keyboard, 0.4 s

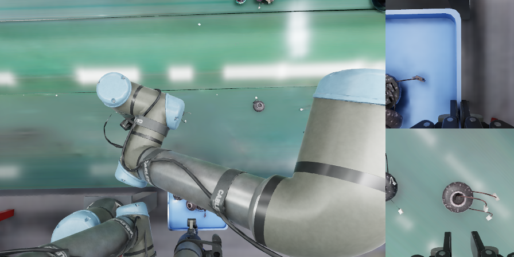R -184 814 193, 1 100 0, -68 0 -73, 25. L -10 884 -183, 9 98 16, 2 16 -99, 6. Camera 862, -2 98 19, 100 2 0

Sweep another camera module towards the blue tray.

R> d3 f19 s2 x1 L> x6
